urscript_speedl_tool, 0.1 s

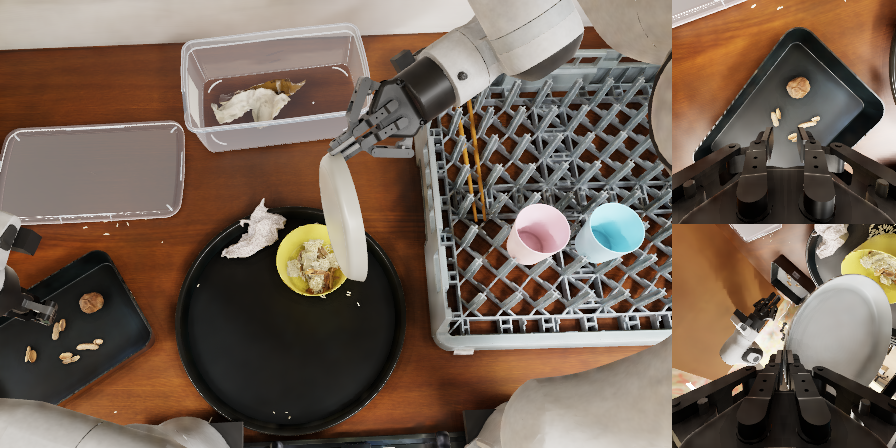R 10 647 363, -82 21 -54, 54 62 -57, 4. L -423 773 170, 0 100 -1, 97 0 -24, 26. Camera 889, 0 93 37, 100 0 0

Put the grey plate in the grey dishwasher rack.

speedl(in_tool([-0.073, -0.005, -0.273, 0.02, 0.54, -0.57]), a=5) # right
rq_move(255) # right
speedl(in_tool([0.242, 0.131, -0.009, 0.05, -0.04, 0.80]), a=5) # left
rq_move(152) # left
